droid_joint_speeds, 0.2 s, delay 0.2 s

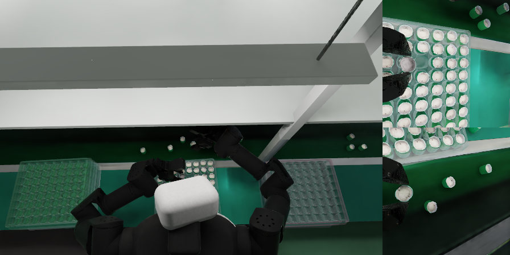R joints -46 -30 56 -97 -9 57 49, 488 -41 90, 14 48 -87, 96 -26 1, 30. L joints -21 37 -51 -132 -18 68 -64, 309 24 96, 2 -50 -86, -100 -4 1, 30. Camera 21 -14 1334, 41 -1 -91, -2 -100 0

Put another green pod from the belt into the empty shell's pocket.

[0.11, -0.17, 0.06, -0.40, 0.00, 0.06, -0.01, 0.81, 0.42, 0.40, 0.50, -0.10, 0.25, -0.39, 0.04, 0.79]
